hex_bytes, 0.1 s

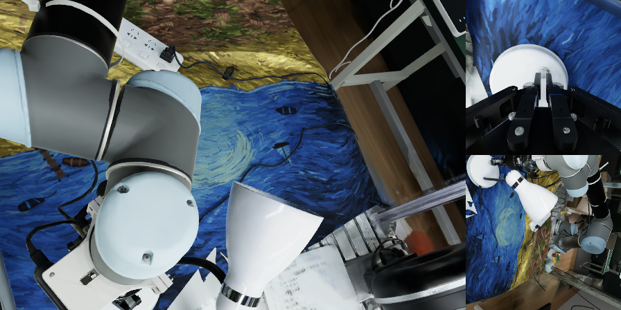R 78 697 99, 3 100 2, -73 1 68, 9. Camera 758, 36 83 42, 92 -40 0

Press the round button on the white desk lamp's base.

8028007D580080B8016BB
